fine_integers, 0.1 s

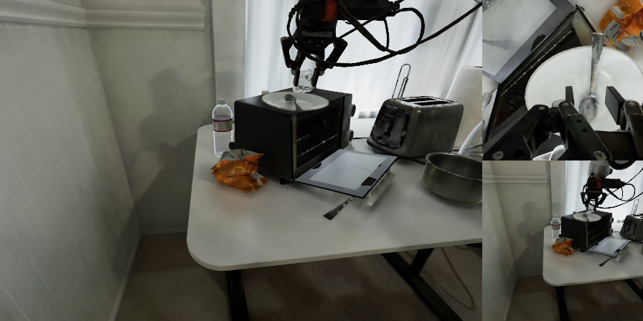R 551 417 278, 25 -3 -97, 17 99 1, 35. Camera 18 666 366, 87 -16 -46, -18 -98 1
55122,41724,27768,2440,28762,-103,3520

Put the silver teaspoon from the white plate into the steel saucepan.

56092,42674,27774,2691,28664,-397,3551
